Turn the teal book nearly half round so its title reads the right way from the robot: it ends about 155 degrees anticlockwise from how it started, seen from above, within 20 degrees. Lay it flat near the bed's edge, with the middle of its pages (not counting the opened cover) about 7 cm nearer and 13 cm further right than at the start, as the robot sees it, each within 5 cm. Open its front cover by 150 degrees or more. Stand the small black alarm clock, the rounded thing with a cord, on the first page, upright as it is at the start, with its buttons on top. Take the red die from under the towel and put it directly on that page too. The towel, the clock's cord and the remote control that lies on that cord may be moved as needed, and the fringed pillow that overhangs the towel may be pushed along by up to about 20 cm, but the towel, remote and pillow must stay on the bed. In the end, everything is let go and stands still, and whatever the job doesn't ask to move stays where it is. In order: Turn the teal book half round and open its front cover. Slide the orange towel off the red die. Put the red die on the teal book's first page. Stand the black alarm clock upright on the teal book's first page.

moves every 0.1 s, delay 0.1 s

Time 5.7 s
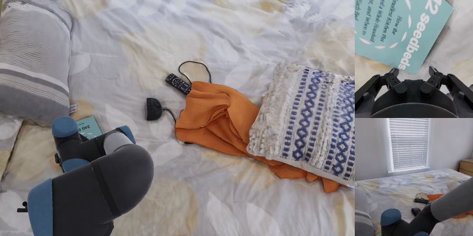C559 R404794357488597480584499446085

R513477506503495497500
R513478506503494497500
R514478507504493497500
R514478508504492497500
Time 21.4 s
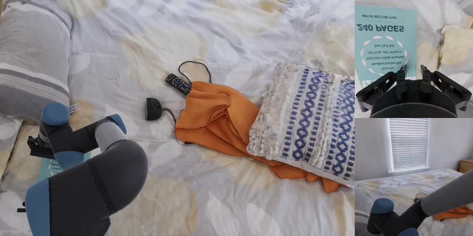C559 R378781375460592497408460501040

R504496495
R506489495
R507484496
R507482496
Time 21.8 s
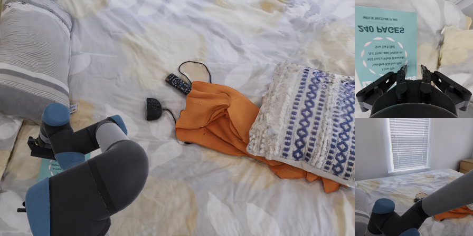C559 R379780374459591497409459502040

R505486497
R504491497
R502496497
R502499497
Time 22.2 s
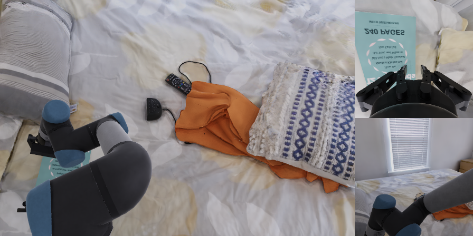C559 R380776374459591497409459502040

R501501497
R501502497
R501502497
R500501498
hold
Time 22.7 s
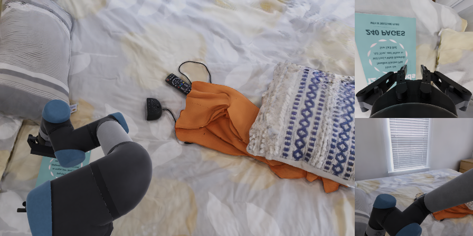C559 R380776374459591496409459502040

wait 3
R505500506499502499500
R520500523498509498500
R544499548496520495500
R574498576493532492500
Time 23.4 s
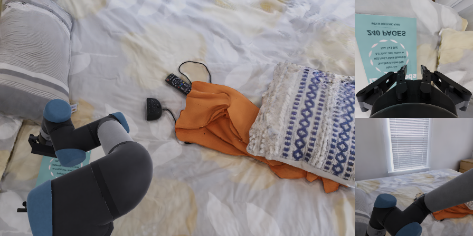C559 R382776375460592496408460504040

R608496601490545489500
R594498584492538490500
R620496594490547489500
R592498568493535492500
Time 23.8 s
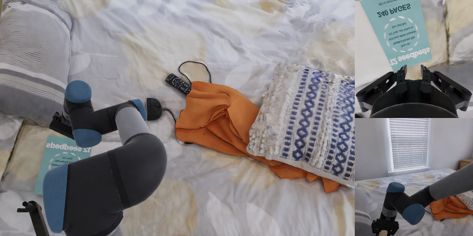C559 R402775395466594501412468534040

R623496578491545490500
R596497558493535492500
R631494568491545490500
R603496550493535492500
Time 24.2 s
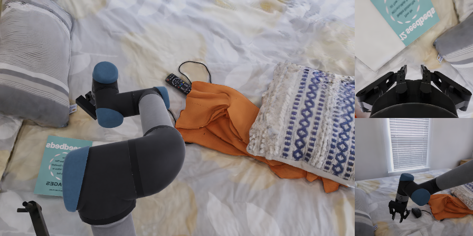C559 R427773413475597505426478563040

R637493556491545491500
R607495541493535493500
R638492543492544491500
R606494530494534493500
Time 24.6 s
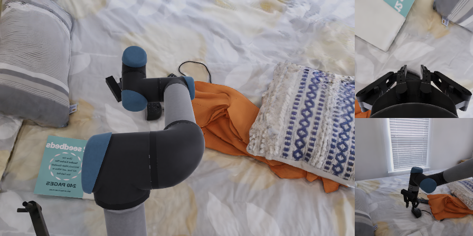C559 R455771426483598505450487585040

R632492529493542492500
R601494520495532494500
R620492517494537493500
R626491512494539492500
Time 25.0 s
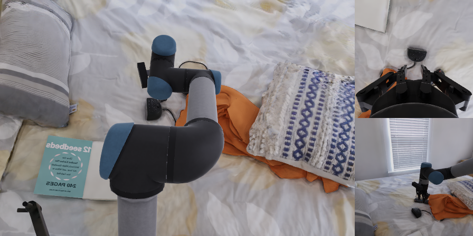C559 R483769433491599504478494597040

R601493508495531494500
R596493504495529494500
R574495502496522495500
R551497501497515497500
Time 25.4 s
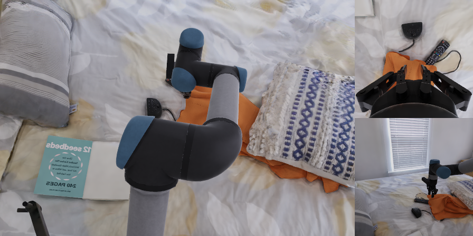C559 R509766436497600502505498600040

R532499501498510498500
R518501501499505499500
R509502501499503499500
R505503501
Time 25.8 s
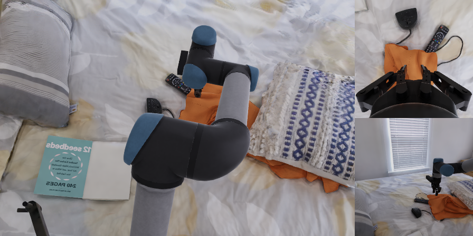C559 R519765436499600500515500599040

R503503501
R502503501
R501502500
hold
